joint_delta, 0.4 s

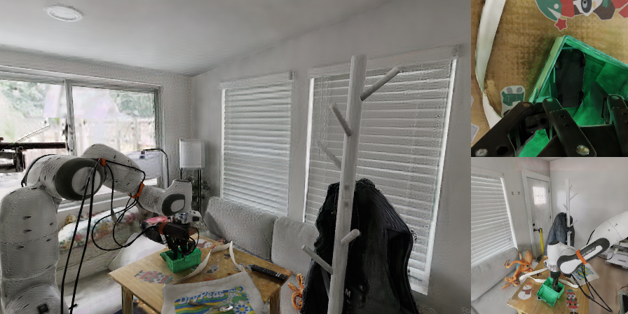R joints 4 1 13 -127 4 126 -7, 503 157 40, -3 5 -100, -36 93 6, 39. Camera -49 -738 623, 70 71 -13, 71 -70 2

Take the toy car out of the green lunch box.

R501505500500487508514499
